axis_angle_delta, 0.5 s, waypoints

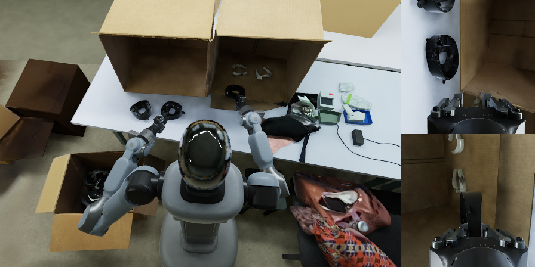R 666 -184 129, 88 18 -44, -46 9 -88, 21. L 468 219 171, 86 -34 -38, 41 1 91, 34. Camera -190 5 1242, 46 2 -89, 6 -100 1

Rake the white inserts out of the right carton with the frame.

right position: 14.5 -4.3 -1.1; rotation: -0.01 0.43 -0.90 5.3; gripper: 0.0
left position: -0.5 7.2 0.0; rotation: 0.58 0.23 0.78 0.8; gripper: 3.5
